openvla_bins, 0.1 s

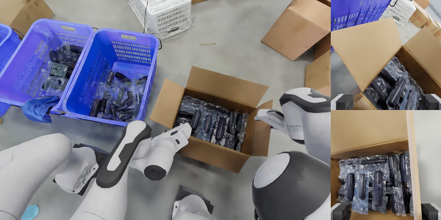R 470 59 715, -32 10 94, 87 43 25, 78. L 38 93 733, 26 -39 88, 80 -43 -42, 77. Camera 1036, 0 -33 -94

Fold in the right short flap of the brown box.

117 126 132 125 133 126 255 116 126 131 136 132 117 255
